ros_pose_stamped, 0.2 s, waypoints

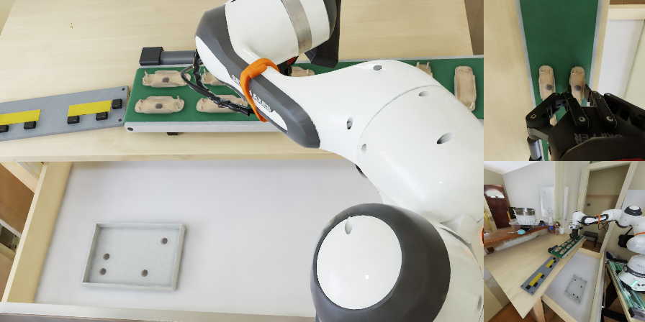R 538 -233 64, -3 0 -100, -95 30 2, 32. Camera -48 -193 848, 52 6 -85, -17 -97 -17
pose: {position: {x: 0.5382, y: -0.2327, z: 0.0640}, orientation: {x: 0.593, y: -0.805, z: -0.007, w: 0.011}}
gripper: {position: 0.0321}

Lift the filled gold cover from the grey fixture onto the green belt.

pose: {position: {x: 0.5395, y: -0.2329, z: 0.0605}, orientation: {x: 0.602, y: -0.799, z: -0.002, w: -0.001}}
gripper: {position: 0.0149}
